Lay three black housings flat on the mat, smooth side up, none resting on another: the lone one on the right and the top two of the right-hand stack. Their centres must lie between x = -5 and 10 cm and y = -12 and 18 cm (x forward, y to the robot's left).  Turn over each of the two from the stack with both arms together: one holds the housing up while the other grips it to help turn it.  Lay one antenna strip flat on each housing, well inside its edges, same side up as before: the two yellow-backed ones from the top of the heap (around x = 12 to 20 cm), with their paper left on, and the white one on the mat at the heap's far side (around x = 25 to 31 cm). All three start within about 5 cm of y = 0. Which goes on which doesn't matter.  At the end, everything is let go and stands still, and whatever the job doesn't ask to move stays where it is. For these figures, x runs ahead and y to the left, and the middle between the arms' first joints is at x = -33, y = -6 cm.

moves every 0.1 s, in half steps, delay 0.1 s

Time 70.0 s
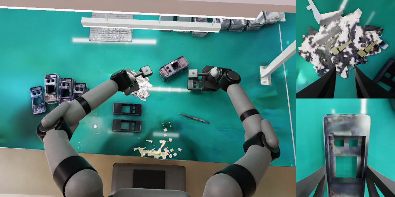C572 R563784360480598502507500600054e584698276 L483779357517597517545507411026e429697289

R477486483 L511502511500488494500
R481484485 L513500513502486494500
R483482487 L513502513502486494500
R483484487 L513504511500488494500
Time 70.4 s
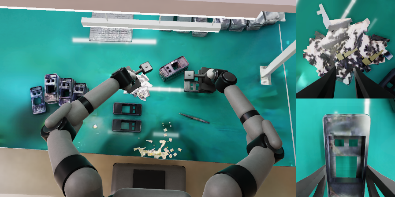C572 R558782357479598501507501600054e586697275 L484779360519596520552508415026e431700289

R481488485 L511504509500490494500
R479490485 L511502509500490494500
R477492483 L511502509500490494500
R477492485 L511500509500490494500
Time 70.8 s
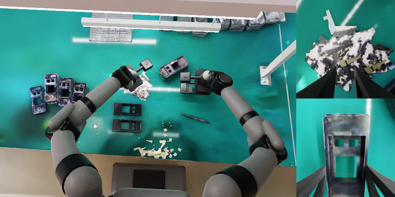C572 R554781354480598501507501600054e587696274 L486780363520595522558507419026e433703289

R479492485 L511502509500490494500
R479492485500498500490 L509502510500490496500
R479492483 L508502508500490496500
R481492485500498500504 L510500507500492494500
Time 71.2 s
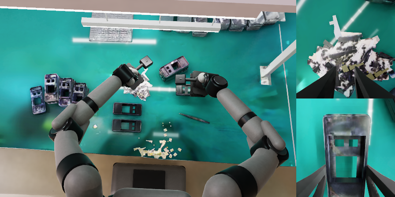C572 R548780351479598501506500600054e588695273 L487780366521595525564506423026e435705289

R481494485 L511502509500492494500
R479498485 L509502510502490494500
R477500483 L511500509502490494500
R475500483 L511502509500490494500
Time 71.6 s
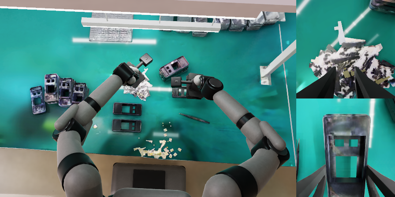C572 R544779349480598501506500600054e588695273 L488780368522594528569506428026e437707289

R471500484 L513500511500490494500
R471500482 L513500509500490494500
R469500482 L510502507500490494500
R471500484 L508502508500492494500
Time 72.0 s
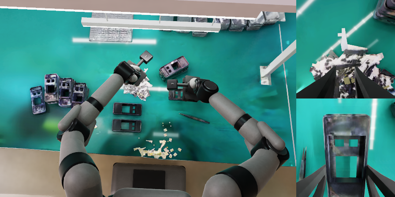C572 R540779346480598502507500600054e588695273 L490780371523592531574504433026e440710290

R469500484498498502490 L508504508500492496500
R467502484498498502504 L511504509500492496500
R465502482 L513502509500494494500
R465502482 L511502509502494494500
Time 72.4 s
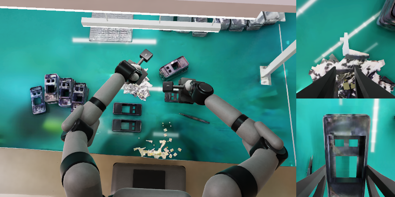C572 R536779344480598502507500600054e587696273 L491781372523592532577503436026e442711290

R467502482498498502490 L507502512502492496500
R467504480 L509504512502492496500
R465504480498498502504 L511502511502492496500
R467504482 L511500511502494496500
